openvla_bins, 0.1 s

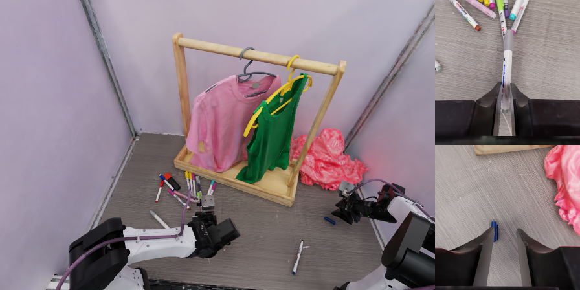R 463 249 849, -56 4 83, 57 -70 42, 32. L -47 304 807, -11 -12 99, 99 -5 11, 12. Camera 864, 1 -69 -73

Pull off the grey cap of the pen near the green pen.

120 127 128 126 123 123 92 131 129 127 127 130 136 0
